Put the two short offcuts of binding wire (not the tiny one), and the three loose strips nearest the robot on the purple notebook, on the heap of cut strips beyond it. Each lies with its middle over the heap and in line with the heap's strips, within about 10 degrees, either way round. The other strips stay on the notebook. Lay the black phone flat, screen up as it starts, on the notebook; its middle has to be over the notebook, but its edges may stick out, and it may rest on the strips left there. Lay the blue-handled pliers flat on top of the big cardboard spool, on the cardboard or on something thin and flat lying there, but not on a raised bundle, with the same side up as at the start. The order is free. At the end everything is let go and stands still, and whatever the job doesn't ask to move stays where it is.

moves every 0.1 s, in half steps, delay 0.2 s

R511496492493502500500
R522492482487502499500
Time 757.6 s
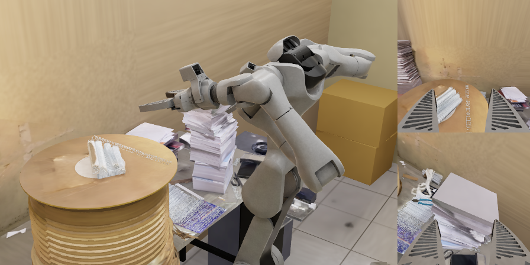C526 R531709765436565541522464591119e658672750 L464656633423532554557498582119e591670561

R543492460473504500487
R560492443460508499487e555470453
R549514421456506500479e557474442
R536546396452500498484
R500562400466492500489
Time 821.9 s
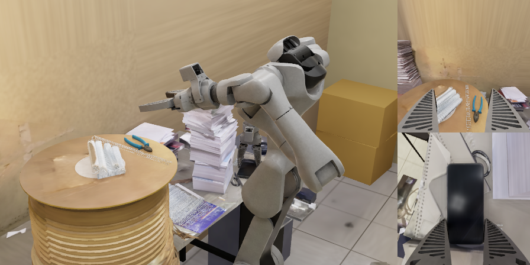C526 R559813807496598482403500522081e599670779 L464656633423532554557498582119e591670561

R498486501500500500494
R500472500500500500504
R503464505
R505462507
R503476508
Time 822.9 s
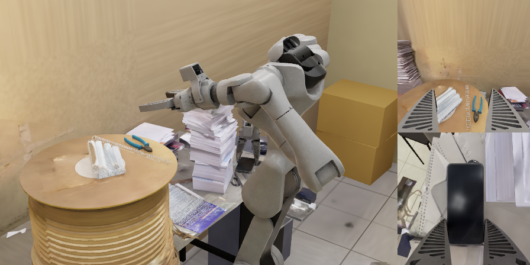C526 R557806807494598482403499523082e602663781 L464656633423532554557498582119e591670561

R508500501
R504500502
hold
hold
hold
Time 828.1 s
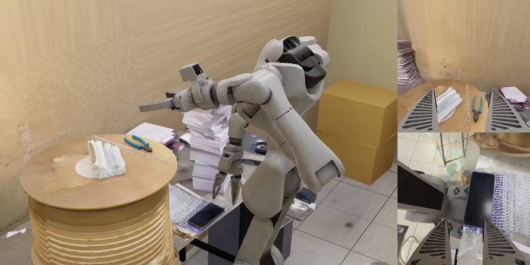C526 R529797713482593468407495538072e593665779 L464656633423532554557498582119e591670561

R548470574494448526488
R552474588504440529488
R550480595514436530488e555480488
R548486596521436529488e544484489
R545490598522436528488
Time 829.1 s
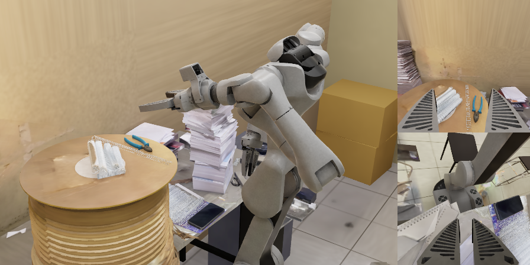C526 R553790755483592464439461431027e621651779 L464656633423532554557498582119e591670561

R509508616527436520500
R499508623525434521500
R490512625526432519500
R486514622524432517500
R485518606524430513500
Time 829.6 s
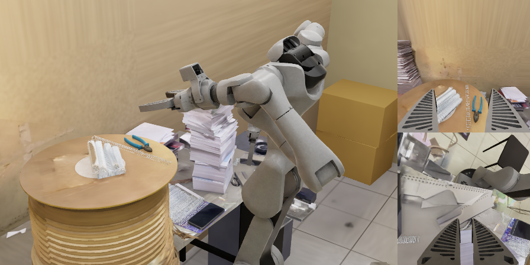C526 R555792785483595475497474403027e618649780 L464656633423532554557498582119e591670561

R488524594524428510500
R481526577520426508500e456528507
R483528566518426502500e452536505
R480530551516428498500
R473532541518426497500
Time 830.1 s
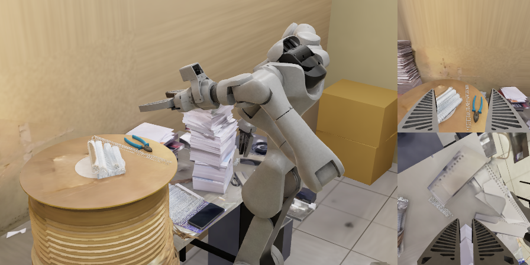C526 R550796810488598485559495420027e606652782 L464656633423532554557498582119e591670561

R466528529515430497500
R464526518514436495500
R471520511509452496500
R480514502506468498500
R493510500503484498500
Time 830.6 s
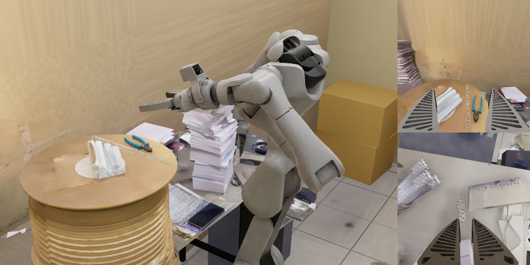C526 R544802818498600494593500463027e593658782 L464656633423532554557498582119e591670561

R499506498
R503504498
R502504496
R500502497
hold
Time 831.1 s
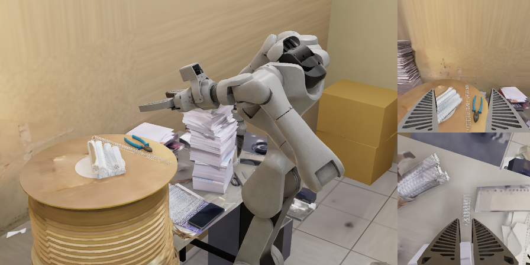C526 R543803819499600495595500469027e590660782 L464656633423532554557498582119e591670561

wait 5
R500520500
R500538500501502502500
R502548496
R498548494500504500500
R498534494
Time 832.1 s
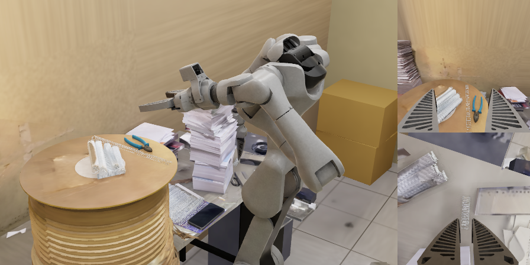C526 R543808819499600496595500470027e589664780 L464656633423532554557498582119e591670561

R500520493
R497510495
R495506496
R493502497
R493500497
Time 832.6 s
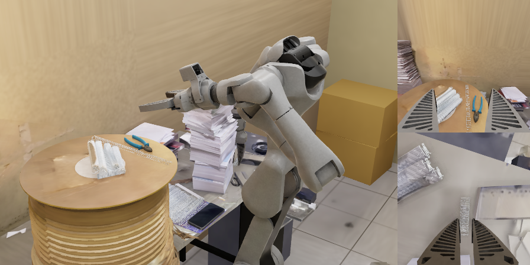C526 R544814819500600496595499469027e587670778 L464656633423532554557498582119e591670561

R493500497
R493500497
R496500498
R496500498
hold
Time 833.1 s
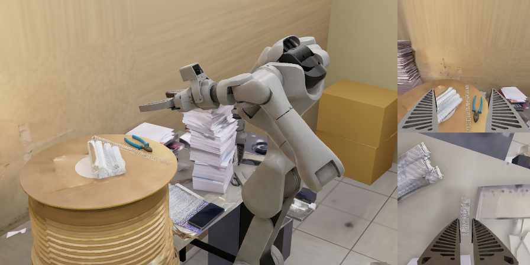C526 R543814818499600496595499469027e587671778 L464656633423532554557498582119e591670561

hold
R498500501500500500495
R498500501500500500495
R500500500500500500494
R500500500500500500494
R500500500500500500494
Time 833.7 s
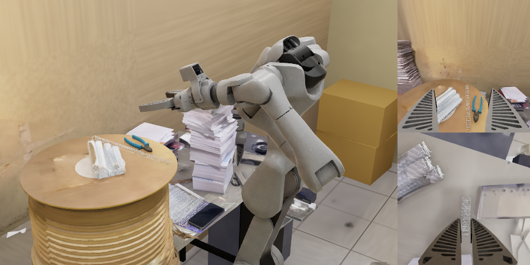C526 R543814818499600496595500469020e587671778 L464656633423532554557498582119e591670561

R501500502500500500494
R501500502500500500494
R500500500500500500495
R500500500500500500495
R500500500500500500495
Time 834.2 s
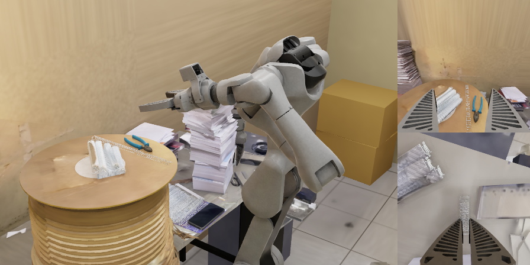C526 R543814819499600496595500469014e587671778 L464656633423532554557498582119e591670561

R500500500500500500507
hold
hold
hold
R500492500
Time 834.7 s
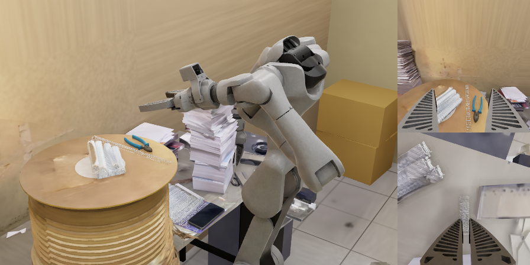C526 R543814819499600496595500469014e587670778 L464656633423532554557498582119e591670561

R500486500
R499470506
R504458509
R502456513
R502458513
R504476509
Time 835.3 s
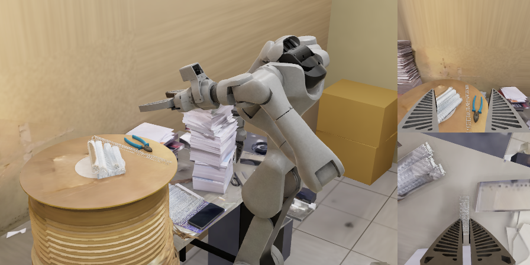C526 R542807817498600495595500468014e589664780 L464656633423532554557498582119e591670561

R503490510
R507498510
R509498509
R509498506
R507500507
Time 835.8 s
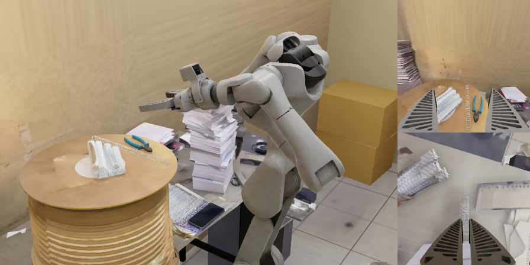C526 R542804817498600495595500468014e590660781 L464656633423532554557498582119e591670561

R505500507
R504500502
hold
hold
hold
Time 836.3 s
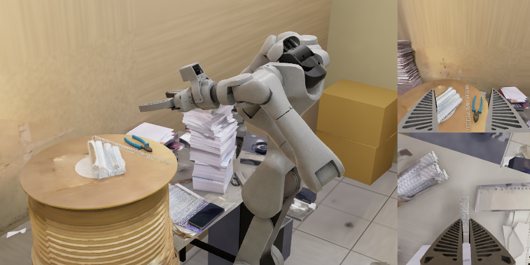C526 R543804818499600495595500469014e591660782 L464656633423532554557498582119e591670561

hold
R516496498500508500500
R531492492500516500500
R558482478502532499500
R575476464502546499500
R569472441501548502500
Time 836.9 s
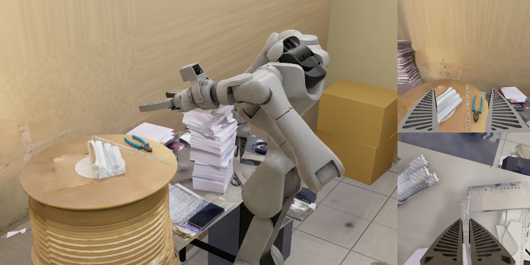C526 R552804816501600496591498458014e597656782 L464656633423532554557498582119e591670561

R558472422502546503500e610472483
R530478400505534507500e603492476
R510486390506526508500
R486492377507514510500
R469496370507506510500
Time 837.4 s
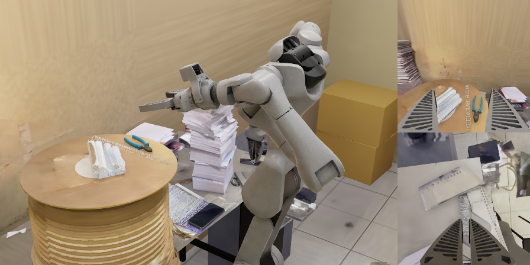C526 R566799795498600501572502431014e616649781 L464656633423532554557498582119e591670561

R462502367504498509500
R461508366505494507500
R458512365503492505500
R463516362501490502500
R455514368500492497500
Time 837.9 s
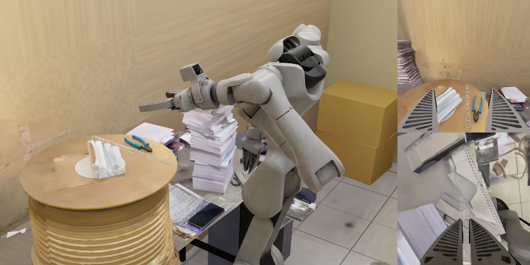C526 R552798765488599509571515431014e612655780 L464656633423532554557498582119e591670561

R450514371500492497500
R439514376498490497500
R432514384497490495500
R414508396497490495500
R409506403496492491500
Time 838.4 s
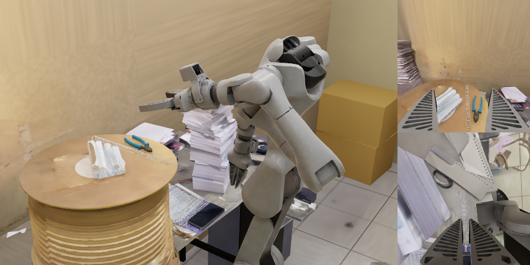C526 R533799737487599509575516436014e586669777 L464656633423532554557498582119e591670561

R399502410494492492500
R396502409493492493500
R393502412493494493500e384490423
R387500416494494495500e388480415
R377500423492494496500
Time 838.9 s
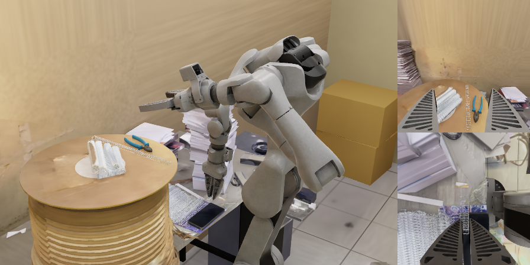C526 R509801716494600504579507440014e557676761 L464656633423532554557498582119e591670561

R376504429490494497500
R390512438492494499500
R405518445493494500500
R441528458
R472536468
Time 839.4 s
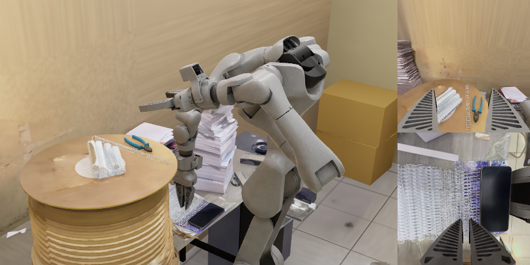C526 R480803702497600497582501443014e539674742 L464656633423532554557498582119e591670561

R493534480
R498526484
R504514488
R505506489
R504504492499500498514
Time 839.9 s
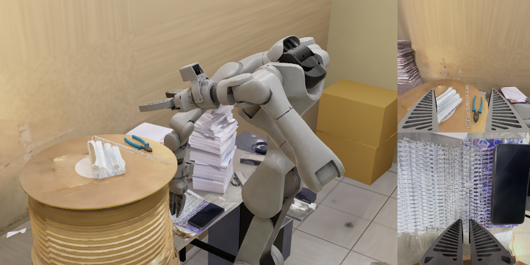C526 R476809699497600497582501443014e537679732 L464656633423532554557498582119e591670561

R504504492499500498513
R503504493499500498507
R502502496
hold
hold
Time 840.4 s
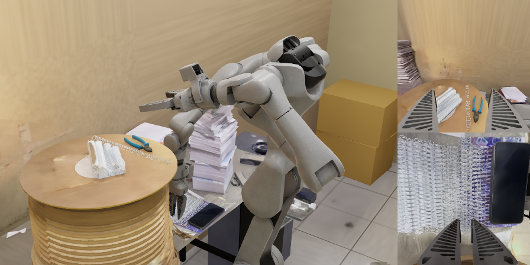C526 R476809698498600496582500443025e537679731 L464656633423532554557498582119e591670561

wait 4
R500480500
R500462500
R497426502500502503535
R497402502500502503535
R496414508501502502537
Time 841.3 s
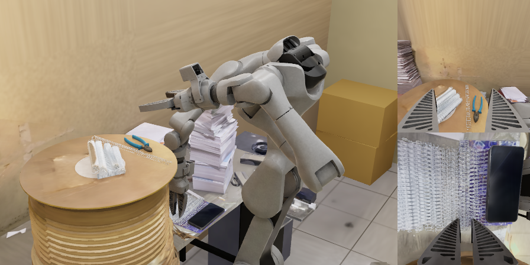C526 R478803697498600496583499444043e536675734 L464656633423532554557498582119e591670561

R493436507503502500522
R495464503500500500510
R496484501
R497492500
R496494498
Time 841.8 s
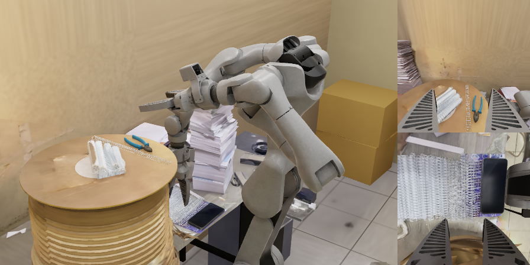C526 R478790698498600497583500444078e535667740 L464656633423532554557498582119e591670561

R496494498
R496494498
R498496497
R499496496
hold
hold
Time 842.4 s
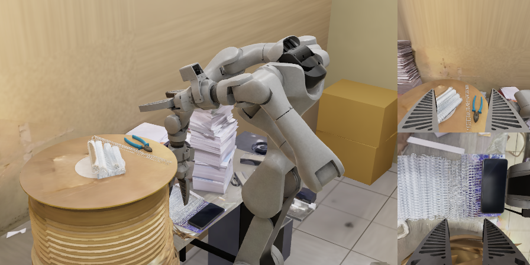C526 R477790698497600496583500444078e535667740 L464656633423532554557498582119e591670561

hold
hold
hold
hold
hold
